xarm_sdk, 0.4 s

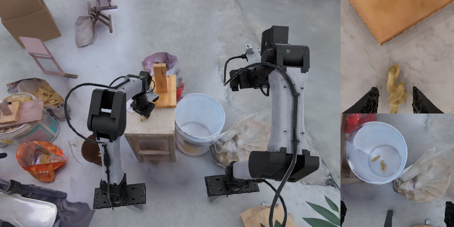R 277 -275 312, 46 -1 -89, 0 -100 1, 94. L 368 118 22, 0 0 -100, -59 -81 -1, 36. Camera -141 19 834, 53 -3 -85, -10 -100 -2
right.set_servo_cartesian([277.0, -274.9, 311.7, 179.6, -27.2, 0.0])
right.set_gripper_position(850)
left.set_servo_cartesian([368.0, 117.8, 22.3, -179.7, 0.0, -36.1])
left.set_gripper_position(323)

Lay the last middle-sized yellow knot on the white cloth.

right.set_servo_cartesian([276.9, -274.8, 311.9, 179.6, -27.2, 0.0])
left.set_servo_cartesian([362.9, 120.4, 15.1, -179.9, 0.9, -36.1])
left.set_gripper_position(314)
